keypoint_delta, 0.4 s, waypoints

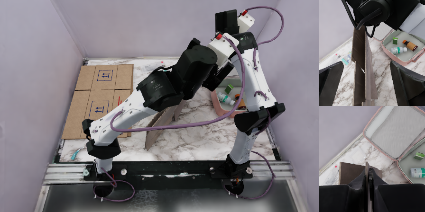R 275 501 604, 39 49 78, 78 27 -56, 3. L 154 401 382, 56 21 80, 78 20 -60, 83. Camera 854, 0 87 49, 100 0 0

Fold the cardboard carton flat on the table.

R501501502502503497495500502 L499524508485528507478508504
